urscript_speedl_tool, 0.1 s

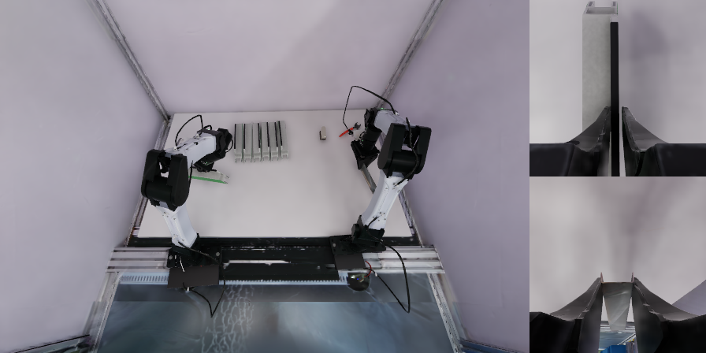R 411 797 504, 2 100 -7, 98 0 22, 25. L -302 753 472, -76 64 15, 20 1 98, 7. Camera 852, -3 87 49, 100 3 0

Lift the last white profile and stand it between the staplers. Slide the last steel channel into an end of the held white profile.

speedl(in_tool([0.000, 0.000, 0.000, 0.00, 0.00, 0.00]), a=5) # right
rq_move(255) # right
speedl(in_tool([0.000, 0.000, 0.000, 0.00, 0.00, 0.00]), a=5) # left
rq_move(255) # left
